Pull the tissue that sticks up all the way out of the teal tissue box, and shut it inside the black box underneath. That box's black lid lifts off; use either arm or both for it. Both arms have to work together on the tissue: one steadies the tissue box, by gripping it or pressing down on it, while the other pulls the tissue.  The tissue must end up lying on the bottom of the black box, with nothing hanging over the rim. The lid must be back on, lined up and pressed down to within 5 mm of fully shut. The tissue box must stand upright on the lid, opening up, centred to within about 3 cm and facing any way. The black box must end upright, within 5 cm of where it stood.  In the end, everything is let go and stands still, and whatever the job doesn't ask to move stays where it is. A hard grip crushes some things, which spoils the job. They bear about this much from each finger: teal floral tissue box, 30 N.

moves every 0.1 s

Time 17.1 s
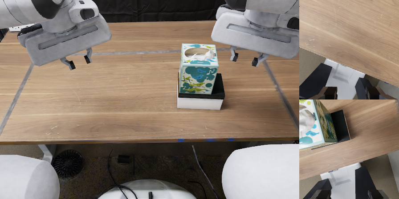C548 R560601370489599491594508467041e558505263 L453603372514599492590491543032e436504266

R515530535489542511495 L574535546485462488500
R514531536489542511484 L571534545486464489486
R512531537489543511500 L569533544487465489500
R510532538489543511486 L566532542487467490490
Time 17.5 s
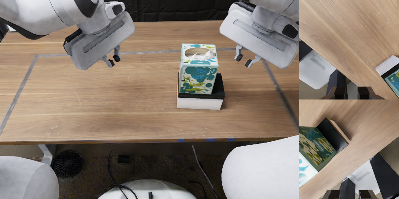C548 R563609378473596489571513431020e560503280 L473611383529595488566489574014e438503288

R508532539489543511500 L564531540488469491500
R506533539489542510489 L563530539489471491494
R505533540489542510500 L563529538490472491500
R504531537489538509494 L559528536490474492500
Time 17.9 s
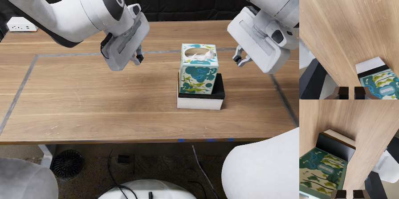C548 R564618389456590495529509405007e562504296 L493619394542590490538493592007e441507306

R504529534490535509500 L556526534491475492500
R504525529492530507500 L548523530492478493500
R504522525493525506505 L542521526493481494500
R504517520495519504496 L532517521494485495494
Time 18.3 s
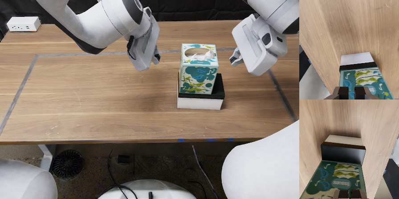C548 R564624396449586502501502400001e563506306 L506625401550586493518498598003e445512316

R504513516496515503500 L525513517496489496494
R504509511498510501500 L516509512498492498500
R504506507499507501500 L511506508499495499500
R503504505500504500500 L508505505499497499500
